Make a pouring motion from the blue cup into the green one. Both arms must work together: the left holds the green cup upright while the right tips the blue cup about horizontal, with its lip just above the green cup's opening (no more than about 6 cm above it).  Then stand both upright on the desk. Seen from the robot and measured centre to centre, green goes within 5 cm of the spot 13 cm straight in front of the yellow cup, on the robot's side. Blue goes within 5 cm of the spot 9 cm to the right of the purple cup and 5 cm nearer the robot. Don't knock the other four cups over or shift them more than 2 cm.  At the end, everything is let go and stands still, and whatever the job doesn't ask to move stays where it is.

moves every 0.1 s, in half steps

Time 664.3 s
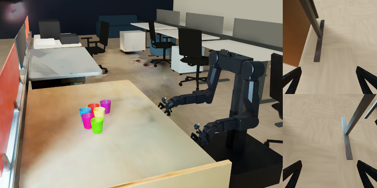C520 R534732773420555476463485592100e640706823 L585733644428556459461516591099e695706683

R505464498498496499500 L505466504502504494500
R512432496496494499500 L512432509504506489500
R510382495494492504500 L509382506502510494500
R512368503496492505500 L508362501500512494500
R512358503494492509500 L506350496498512495500
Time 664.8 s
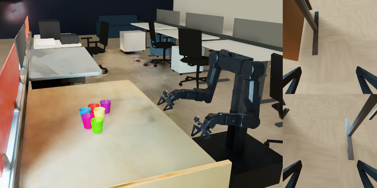C520 R538715771424558470456489589100e639705826 L589718649434569469470514594099e694704678

R511358500493490508500 L506346496500510496500
R508352497493490508500 L510352497500510494500
R506350500494492509500 L511354500500510494500
R510354497494490509500 L511356498498510493500
R511358498494490509500 L511358498500510496500e491358303
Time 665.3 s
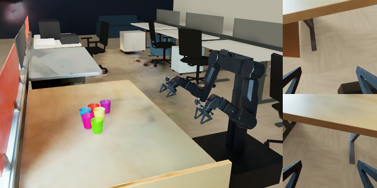C520 R542685770428557460448493585100e629702828 L590687652439577482480506598099e685694663

R511358500494492509500 L513362499500510494500e514264235
R511356500493492508500 L532374495485516477500e508216254
R514358497493490508500e408450516 L529370503486516480500
R513360499493492508500e400434530 L520370510491516486500
R517366500499490508500 L519384518499516485500e489310451
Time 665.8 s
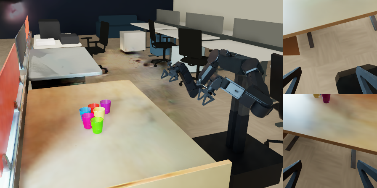C520 R545653769431553451442499581100e608689831 L594657655449586492492505600099e682641623

R520368493497488507500 L521386508498514484500e502318468
R519372501505488508500e393320615 L520376497498508489500
R520372499502490507500e413322586 L518384498499508487500
R521374495502490507500 L515388495502506484500
R523378492500488504500 L513384488501502486500
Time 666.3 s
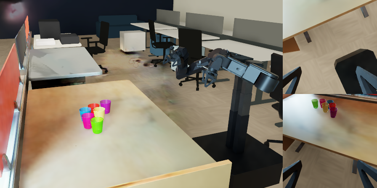C520 R550622767435551443434500575100e587653850 L599627660461592501506501600099e683603621

R517402494499490504500e468386522 L510408485502500490500
R505424504 L505432487501500492500
R500470504 L500474494503500493500
R498494499 L494492493
R496504500 L496502500
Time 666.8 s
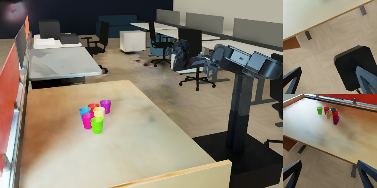C520 R553609767435548441431497573100e582639852 L601615658464593502506500600099e687588624

R496506500 L497504503
R496506500 L497504503
R496504500 L497504503
L497502501
hold
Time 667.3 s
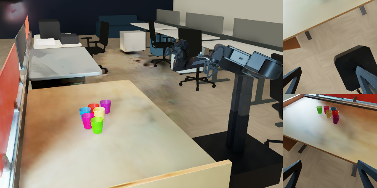C520 R552610767436549441432498573100e582638852 L600615658464593502506500600099e686588624

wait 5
B505500500
B510500500
B515500500
B519500500
B521500500
B521500500
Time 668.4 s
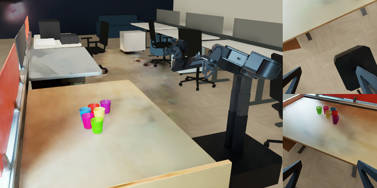C520 R549610766436549441432499573100e579638851 L597616657464593502506500600099e683588623

B521500500
B521500500
B521500500
B521500500
B521500500
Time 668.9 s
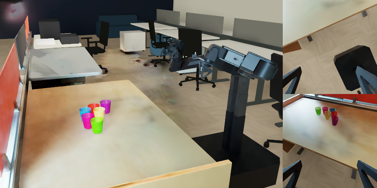C520 R542610763436549441432499573100e573638849 L591616655464593502506500600099e677588621

B521500500
B521500500
B521500500
B520500500
B520500500
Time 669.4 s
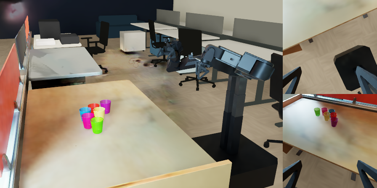C520 R537610761436549441432499573100e567638846 L585616652464593502506500600099e671588618

B520500500
B521500500
B521500500
B521500500
B521500500
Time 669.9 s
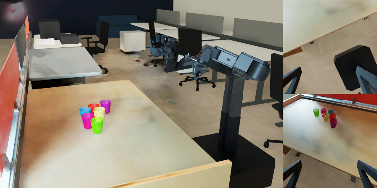C520 R531610759436549441432499573100e562638844 L579616650464593502506500600099e666588616

B521500500
B521500500
B521500500
B521500500
B521500500
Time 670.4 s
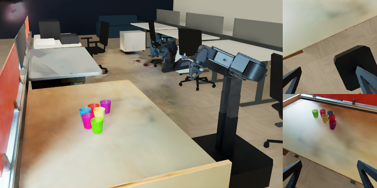C520 R525610757436549441432499573100e556638842 L574616648464593502506500600099e660588614

B521500500
B521500500
B521500500
B521500500
B520500500
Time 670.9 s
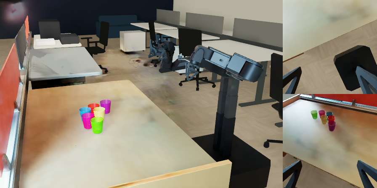C520 R520610755436549441432499573100e550638840 L568616646464593502506500600099e654588612

B520500500
B520500500
B521500500
B521500500
B521500500
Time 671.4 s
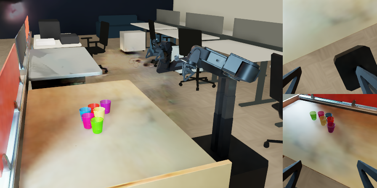C520 R514610752436549441432499573100e545638838 L562616644465593502506500600099e649588610

B521500500
B521500500
B521500500
B521500500
B521500500
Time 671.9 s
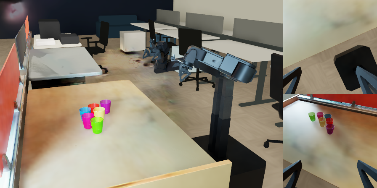C520 R509610750436549441432499573100e539638835 L557616641465593502506500600099e643588607

B521500500
B521500500
B521500500
B520500500
B520500500
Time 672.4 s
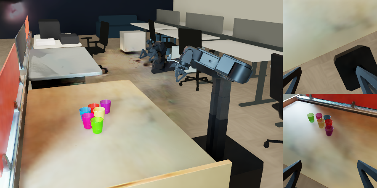C520 R503610748436549441432499573100e533638833 L551616639465593502506500600099e637588605

B520500500
B521500500
B521500500
B521500500
B521500500
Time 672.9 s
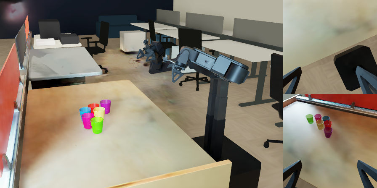C520 R497610746436549441432499573100e528638831 L546616637465593502506500600099e632588603

B521500500
B521500500
B521499500
B521499500
B521500500
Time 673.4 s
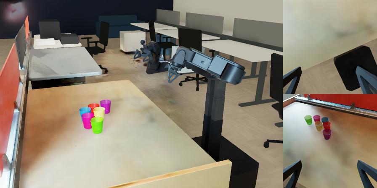C520 R492610744436549441432499573100e522638829 L540616635465593502506500600099e626588601

B521500500
B521500500
B520500500
B520499500
B520499500
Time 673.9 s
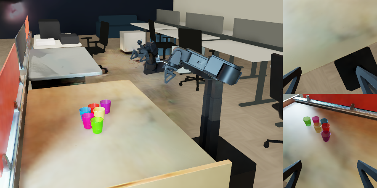C520 R486610741436549441432499573100e516638826 L534616633465593502506500600099e621588599

B521499500
B521499500
B521499500
B521499500
B521499500
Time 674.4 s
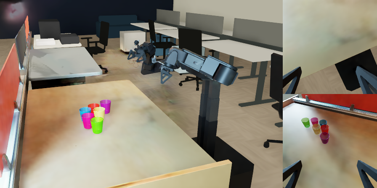C520 R480610739436549441432499573100e511638824 L529616630465593502506500600099e615588596

B521499500
B521499500
B521499500
B521499500
B521499500
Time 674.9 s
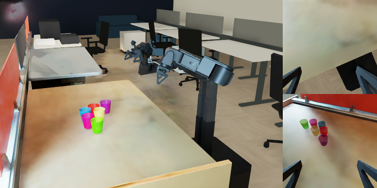C520 R475610737436549441432499573100e505638822 L523616628465593502506500600099e609588594

B521499500
B521499500
B521499500
B521499500
B520499500
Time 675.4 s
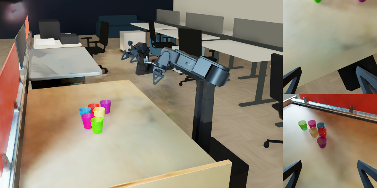C520 R469610735436549441432499573100e499638820 L517616626465593502506500600099e604588592

B520499500
B520499500
B521499500
B521499500
B521499500
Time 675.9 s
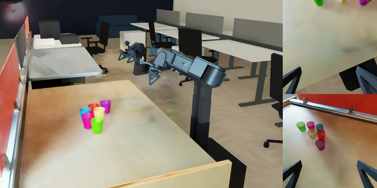C520 R463610733436549441432499573100e494638818 L512616624465593502506500600099e598588590

B521499500
B521499500
B521499500
B521499500
B521499500
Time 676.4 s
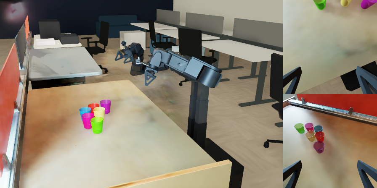C520 R458610730436549441432499573100e488638815 L506616621465593502506500600099e592588588

B521499500
B521499500
B521499500
B521499500
B520499500
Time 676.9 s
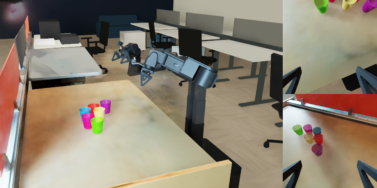C520 R452610728436549441432499573100e483638813 L500616619465593502506500600099e587588585

B520499500
B520499500
B521499500
B521499500
B521499500
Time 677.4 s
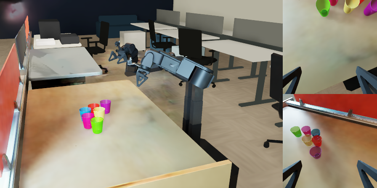C520 R447610726436549441432499573100e477638811 L495616617465593502506500600099e581588583

B521499500
B521499500
B521499500
B521499500
B521499500
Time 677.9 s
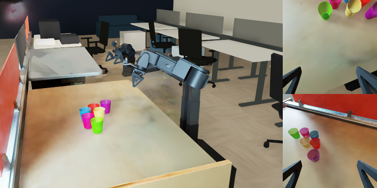C520 R441610724436549441432499573100e471638809 L489616615465593502506500600099e575588581

B521499500
B521499500
B521499500
B521499500
B521499500
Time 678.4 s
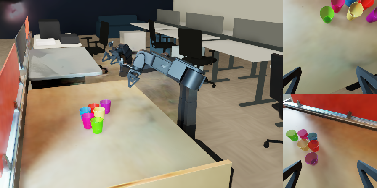C520 R435610721436549441432499573100e466638807 L483616613465593502506500600099e570588579

B520499500
B520499500
B520499500
B521499500
B516499500
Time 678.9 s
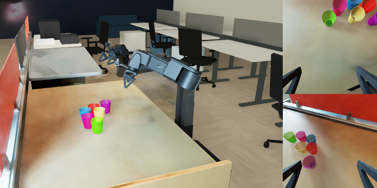C520 R430610719436549441432499573100e460638805 L478616610465593502506500600099e565588577

B511499500
B506499500
hold
hold
hold
R495516479505498493500 L492518499503504510500
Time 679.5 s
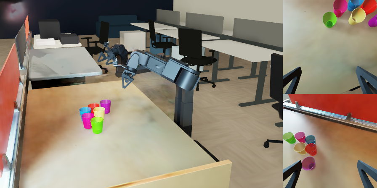C520 R428611718436550441432499573100e458638803 L475615610463593502507500600099e563589576

R490532460511496487500 L484534496506506517500
R483540444517496483500e472452472 L488554491508508518500
R483540438517496483500e470448462 L494556487508508523500e541532488
R484534447516498487500 L497544490507506520500e540524492
R485538445517496485500 L502552488507506516500
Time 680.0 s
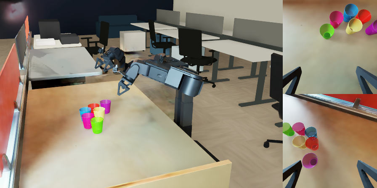C520 R425621707445566448430498571100e453630797 L469625610446584511516497599099e567595574

R483540440517496483500e472464451 L493548491508508523500
R482532446514498486500e476458456 L499556487509504516500
R482530448516498487500 L497552486506504517500
R483538444517496485500 L494554489507508522500
R484536442514496486500 L499558487508506514500
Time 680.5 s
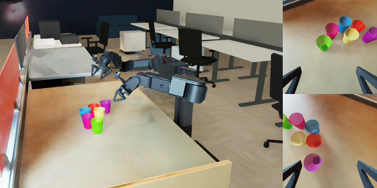C520 R421631694456579457428498569100e447624785 L464636610432570523526494596099e570602572

R485538445517498485495e480458445 L497560480508504514500
R480536445519498484495e483448444 L488552476507504522500
R478526451517498489500 L493556469507500516500
R481534443514498486500 L493558467508500514500
R484544442517498483500e488466431 L487552472507502520500
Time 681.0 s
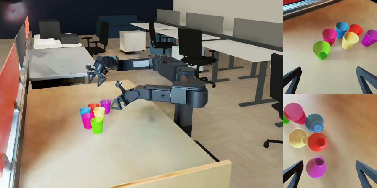C520 R418641682470590467425499566094e443617771 L460645610422553533536494593099e570607571

R482536446517498485500e491456434 L493556469507500516500
R476526450518500492500 L493560469508500514500e499534497
R475532448516500487500 L487556472505502519500e493536497
R482540446517500485500 L485548473506502517500
R482538446517500485500e504466418 L481540478505504519500
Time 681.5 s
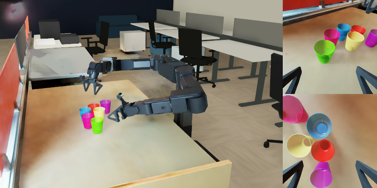C520 R415651669483597480423500564094e442612754 L457658606416536540541495591099e568614571

R481540445517500483500e509458411 L475544486506508524500
R469526454517502494500 L480554486507506516500
R477524455512502492495 L481548482504502512500
R484526464513500490495 L485538483503502514500
R486524471511502489500e518476432 L489538489503504510500
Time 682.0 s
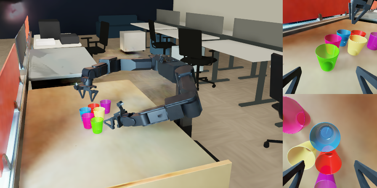C520 R412659658495599491421501562089e444608736 L452665604414518547548498588099e561620571

R489522472507502492500e519470439 L493536491502502507500
R478508485510502502500 L493528491502500505500
R484498485 L496524494501502503500
R492502486503502499500 L497522497
R499506487505500498500e517478462 L498520495499500502500
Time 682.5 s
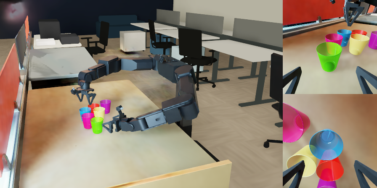C520 R409662655497600496422500562089e447605727 L450669604414513549549499587099e558623571

R500508483506500496500e520476454 L499520497500502504500
R490500487509498504500 L499522497
R489498483 L497522497501502503500
R493500491 L499516497
R498502495e509488482 L500516496
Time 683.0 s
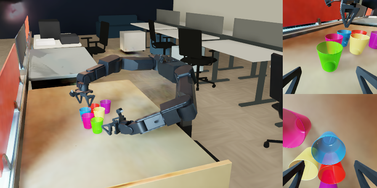C520 R409664652501600499422501562089e450603719 L450671603414509550551500586099e555625572

R503500497e509486488 L501508498
R496494499505498504500 L503508499
R500488494 L502508501
R501492492 L502508501
R502494494 L502506501
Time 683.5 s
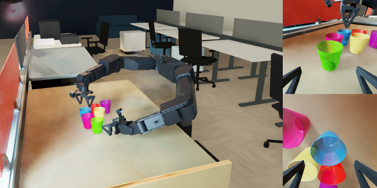C520 R409665652500600500422500562089e451602718 L450672603414509550551500586099e555626572

R502494494
R501496496
hold
hold
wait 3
R500506500 L486508509
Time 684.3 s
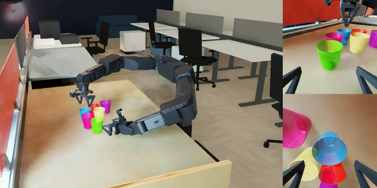C520 R409664652500600500421500562089e452602717 L450672603414510550551500586099e554626572

R500514500 L471514519
R500522500 L460520532
R500532500 L455520532
R502542501e504508489 L460516525
R506550502e503512486 L465512519
